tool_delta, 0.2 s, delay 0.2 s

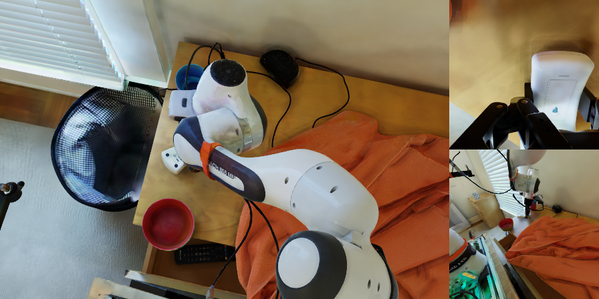R -74 1323 316, -23 96 -19, 63 0 -78, 47. Camera 1338, 0 97 23, 100 0 0

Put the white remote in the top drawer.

R488504482496499503461
